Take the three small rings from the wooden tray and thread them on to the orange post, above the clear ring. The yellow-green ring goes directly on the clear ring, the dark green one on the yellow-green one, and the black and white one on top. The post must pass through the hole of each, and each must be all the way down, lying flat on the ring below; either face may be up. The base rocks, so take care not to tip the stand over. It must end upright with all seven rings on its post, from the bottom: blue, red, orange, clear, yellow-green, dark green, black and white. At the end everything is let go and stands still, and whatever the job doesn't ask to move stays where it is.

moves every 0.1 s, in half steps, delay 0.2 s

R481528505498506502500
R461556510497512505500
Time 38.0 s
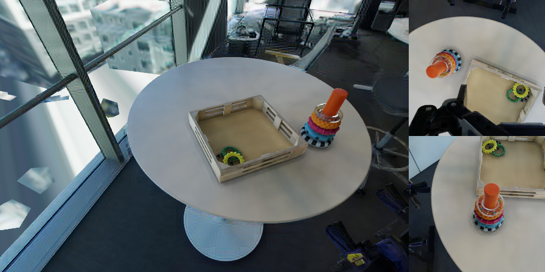C547 R573532339513599498427508432088e645455252

R436590519493520505500
R421616525491528506500
R409628529489532506500
R404632532489532508500
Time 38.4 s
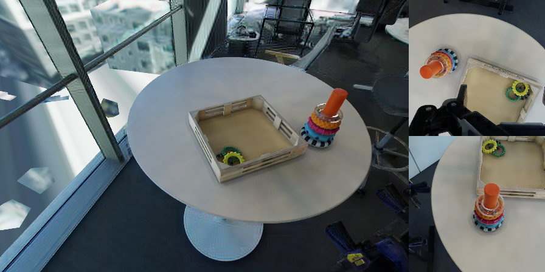C547 R568541341511599495423505437088e641455257

R400630531489532508494
R398626531489534508494
R398624533487534506494
R398624535487534506500
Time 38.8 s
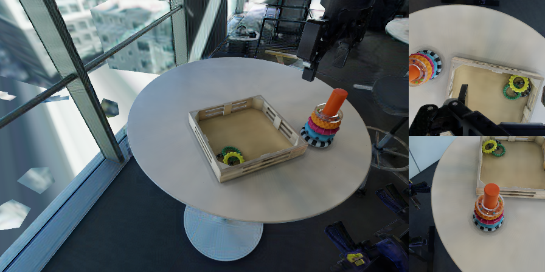C547 R556562344506599489414500449081e632458270

R397626539487534506500
R397628541487536506500
R398630543487536506500
R400630543489536506500
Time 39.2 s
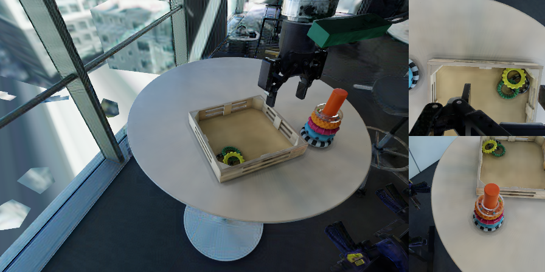C547 R544582348502598482407495463080e621466284

R405634540489534506495
R410638535491532506495
R425638522493524505500
R437636512495520505500
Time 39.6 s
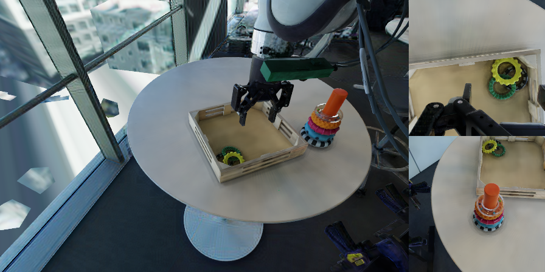C547 R532602352496597477403491478074e611477296

R452610504496514503500
R464584502498510502500
R476540504498506500500
R487508504498502500500
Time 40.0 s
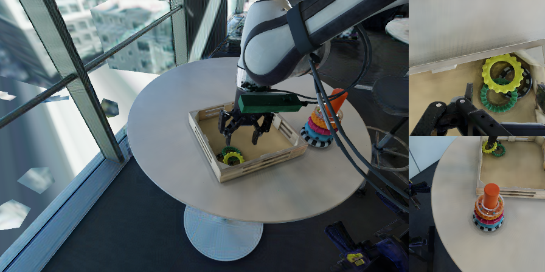C547 R526622351494597475402490484074e605487303

R489492508
R491488510
R495490507
R497490505
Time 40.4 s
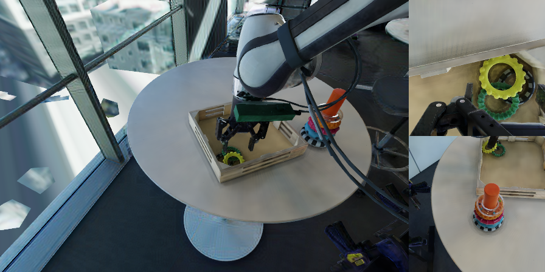C547 R525624351494597475402489484074e603490305

R496492503
R496492503
R496492503
R498494502
hold
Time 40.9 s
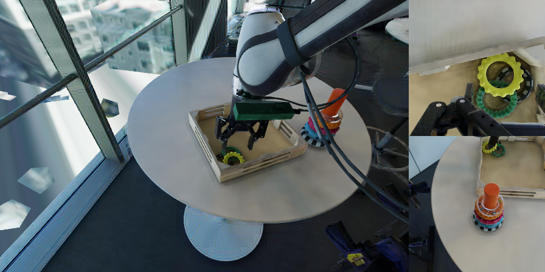C547 R525623351493596475402489485074e603490305

hold
hold
hold
hold
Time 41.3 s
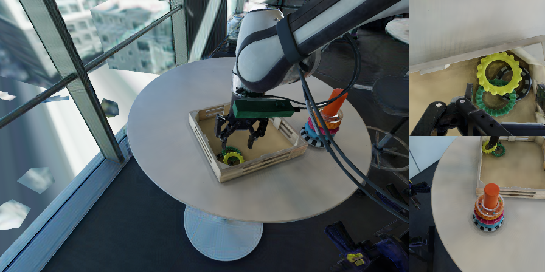C547 R525623352493596474402489485074e603490305

hold
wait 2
R496514499511496504500
R489526496520490509500
R494552489520490509500
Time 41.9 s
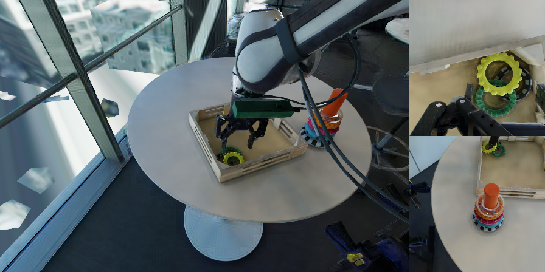C547 R524623352493596475402489485074e602491304

R507574479515490504500
R510574486512492502500
R506566497511494502500
R503550504509494503500
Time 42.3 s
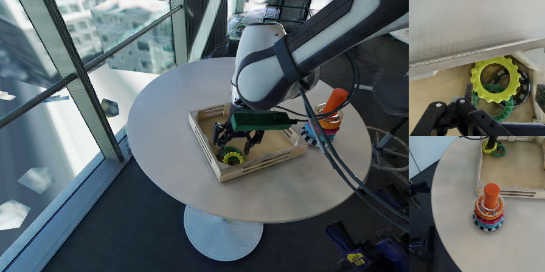C547 R523631349491598480402487483075e601492304

R501536506506494501500
R503518504504494501500
R502506502504496501500
R499500504504496501500
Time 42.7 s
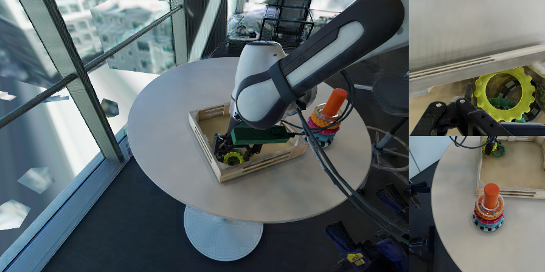C547 R523637348491598481402488483075e599495305

R499500504504496501500
R499500504504496501500
R499500504504496501500
R499500504504496501500
R499500504504496501500
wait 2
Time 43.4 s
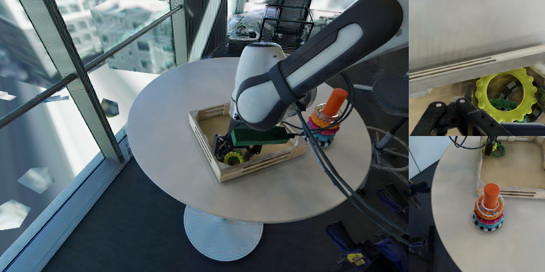C547 R523637349491598482402488482075e599495305

hold
R501500496
R501502496
R503502495
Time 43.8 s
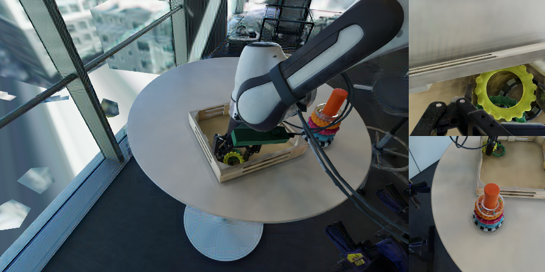C547 R523637349491598483403488481075e599495305

R504500497
hold
hold
hold
hold
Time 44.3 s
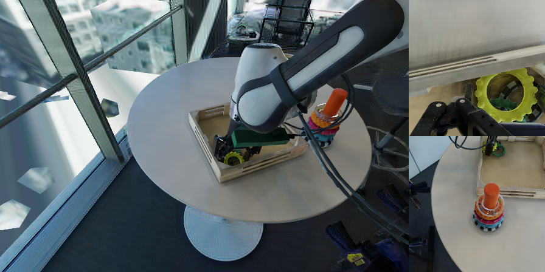C547 R523637348491598482403488481075e599495305

R500498500500500500460
R500498500500500500460
R500498500500500500460
R500498500500500500460
R500498500500500500460
